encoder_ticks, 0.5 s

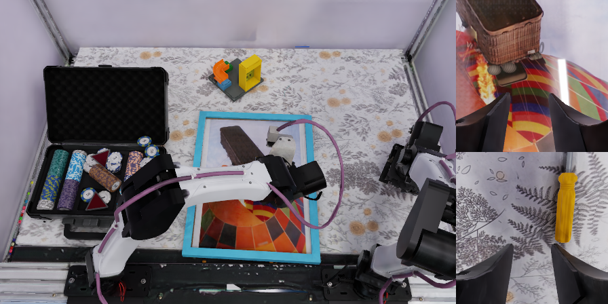R joints -23 80 40 -23 4 3, 254 -420 32, 39 -24 -89, -46 -89 4, 44. L joints -70 123 96 -52 -39 -60, 229 -77 60, 65 6 -76, -6 -99 -13, 43. Camera -186 -5 929, 51 3 -86, 2 -100 -2
1785,2962,2499,1785,2096,2087,44,1251,3443,3137,1458,1604,1367,43

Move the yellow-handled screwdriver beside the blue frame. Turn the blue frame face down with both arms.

1713,2938,2488,1894,2053,2055,45,1194,3567,3330,1472,1490,1329,44
